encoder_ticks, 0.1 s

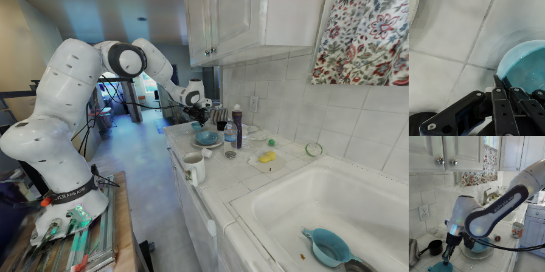R joints 0 36 22 -95 -1 146 2, 705 271 50, 21 27 -94, -29 93 20, 3. Camera 217 -603 376, 46 80 -38, 85 -52 -7
2049,2462,2294,962,2032,3711,2070,3

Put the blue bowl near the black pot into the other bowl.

2046,2459,2295,958,2034,3712,2069,0
